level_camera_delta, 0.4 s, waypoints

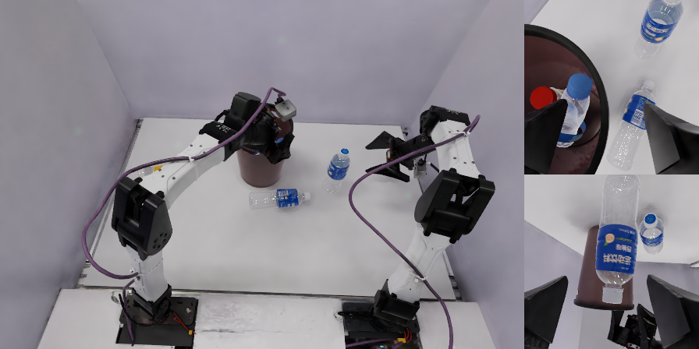R 353 688 540, -48 86 18, -18 11 -98, 85. L 63 628 548, 75 49 43, 50 0 -87, 85. Camera 874, 1 82 57, 100 -1 0

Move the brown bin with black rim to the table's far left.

R500500500 L501498500501501499501
